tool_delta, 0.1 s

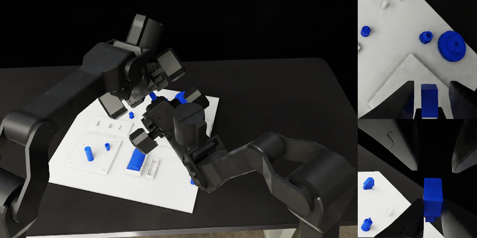R -55 560 572, -44 9 89, 79 -43 43, 10. L -74 530 584, 8 77 63, 83 -40 38, 23. Camera 716, -1 73 68, 100 1 0

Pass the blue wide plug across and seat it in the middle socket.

R500500500500500500497 L498499511501501499501
